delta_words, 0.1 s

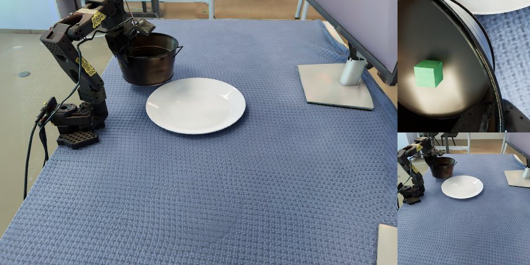R -174 355 731, 10 98 14, -44 17 -88, 3. Camera 461, -1 63 78, 100 2 0

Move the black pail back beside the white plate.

R left 10 down 4 away 15 ccw 4 close 3
